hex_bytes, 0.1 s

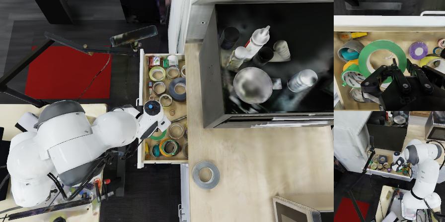R -61 1129 193, 0 100 0, 0 0 100, 26. Camera 1091, 0 97 22, 100 0 0

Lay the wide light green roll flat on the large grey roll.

778786722800800800FEF
